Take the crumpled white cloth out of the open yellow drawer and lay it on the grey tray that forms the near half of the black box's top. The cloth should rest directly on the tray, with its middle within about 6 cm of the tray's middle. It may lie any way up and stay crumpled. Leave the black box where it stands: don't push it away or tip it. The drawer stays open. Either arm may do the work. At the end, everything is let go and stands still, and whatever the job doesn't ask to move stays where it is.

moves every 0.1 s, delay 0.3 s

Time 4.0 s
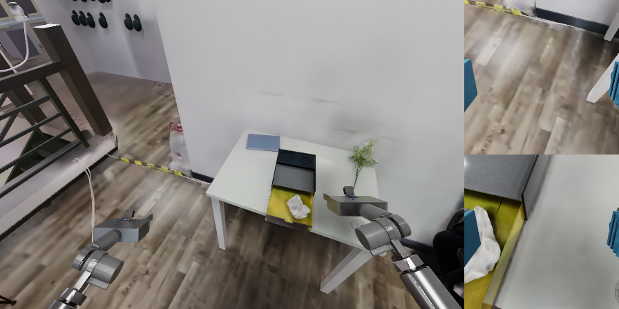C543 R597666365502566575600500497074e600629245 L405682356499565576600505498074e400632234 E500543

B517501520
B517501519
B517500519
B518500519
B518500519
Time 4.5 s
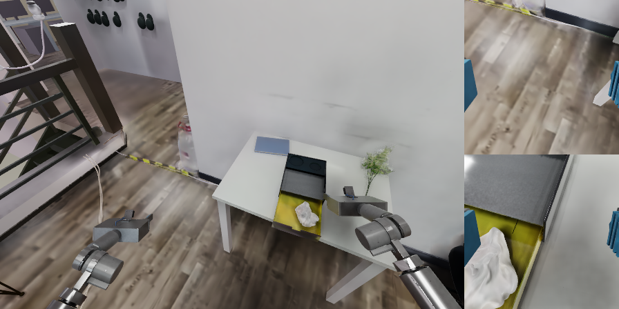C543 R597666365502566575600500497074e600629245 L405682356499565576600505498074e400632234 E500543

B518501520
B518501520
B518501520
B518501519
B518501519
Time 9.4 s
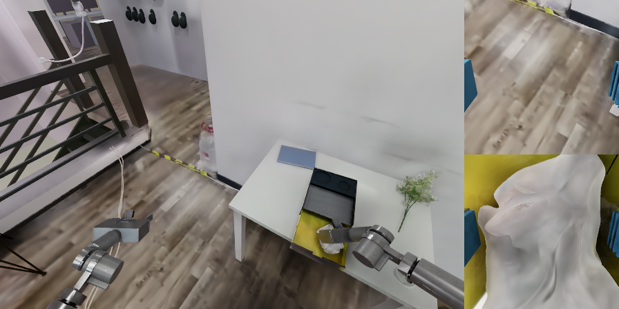C543 R593703343496591542600501507074e621619254 L405682356499565576600505497074e400632234 E500543

R500503500500500500495
R500501500500500500495
R500500500500499499495
R500500500500499499495
R500500500500500500495
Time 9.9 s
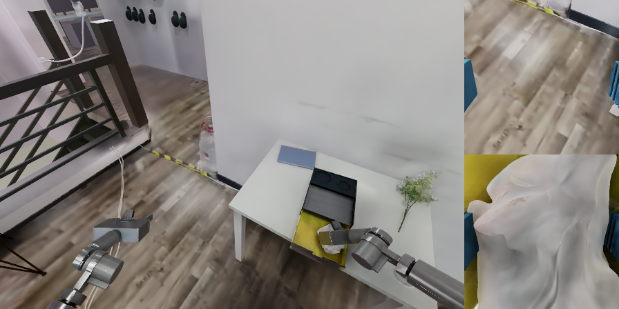C543 R593706343496591542600501506070e620619254 L405682356499565576600505497074e400632234 E500543

R500500500500500500495
R500500500500500500495
R500487500500500500509
R499474500
R502466502
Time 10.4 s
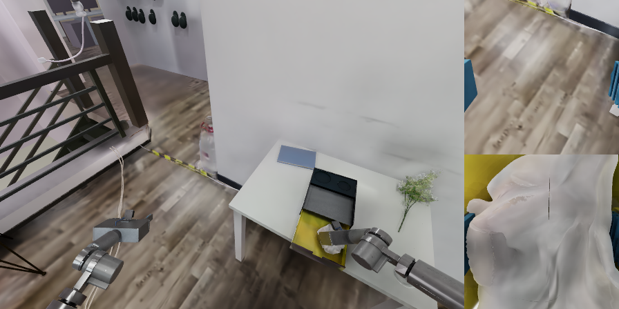C543 R593706343496591542600501507069e621619254 L405682356499565576600505497074e400632234 E500543

R502461504
R505464506
R505467509
R503483506
R501496502
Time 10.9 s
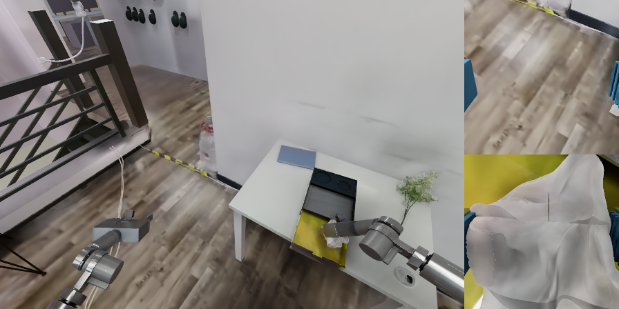C543 R594689344496591542600501507069e625616255 L405682356499565576600505497074e400632234 E500543

hold
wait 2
R502500506
R503501512500502500500
R503501514
R502500511
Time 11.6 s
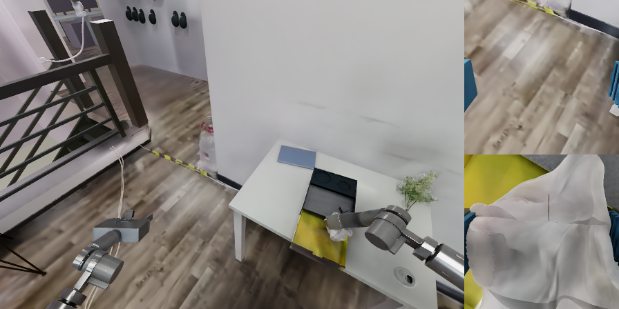C543 R595684347497591542600501507069e626614258 L405682356499565576600505497074e400632234 E500543

R502500511500502500500
R503501512
R502500513500502500500
R503500513
R503500514500502500500
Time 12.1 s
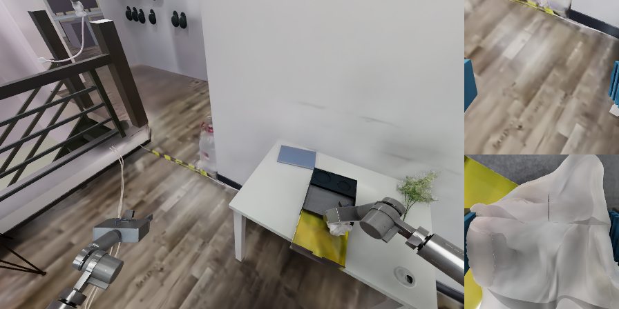C543 R597685353498591542600501503069e623613262 L405682356499565576600505497074e400632234 E500543

R503500514500503500500
R502500513
R502500513500502501500e498493511
R502500513e497492512
R503500514501502500500
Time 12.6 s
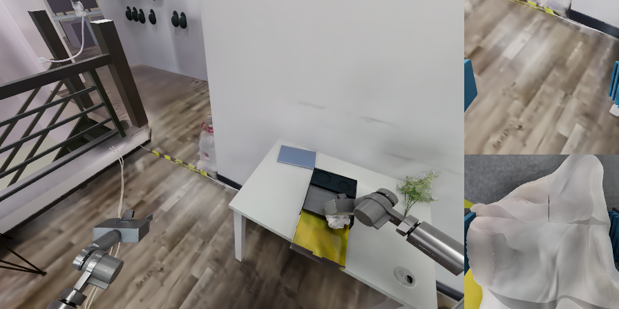C543 R599685360500591542600500500069e620611268 L405682356499565576600505497074e400632234 E500543

R504500513500502500500
R502500512500502500500
R501500508
R501500507
R503500509500501500500
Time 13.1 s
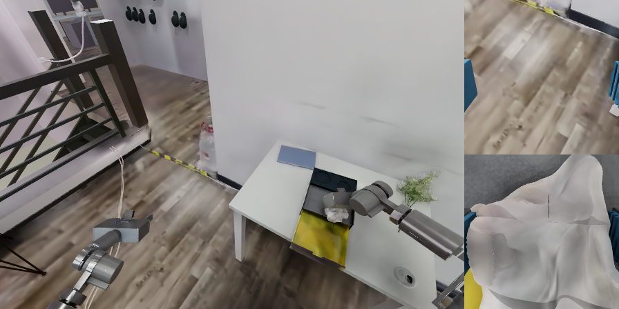C543 R601685367501591542600501496069e617609274 L405682356499565576600505497074e400632234 E500543

R502500509
R501500508500501500500
R501499507e498492508
R501499507500501500500e499492507
R502500506
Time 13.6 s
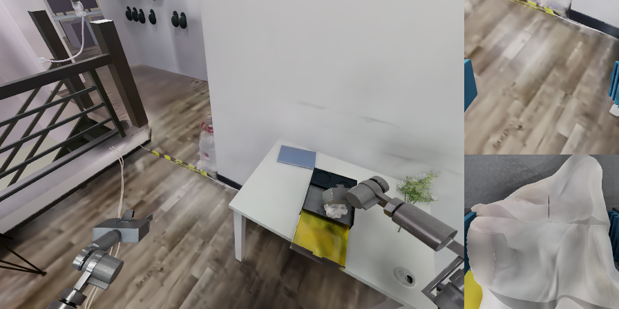C543 R602686371502591542600501494069e614607277 L405682356499565576600505497074e400632234 E500543

R502500503
R500500503500501500500
R501500504
R500500504
R501500504
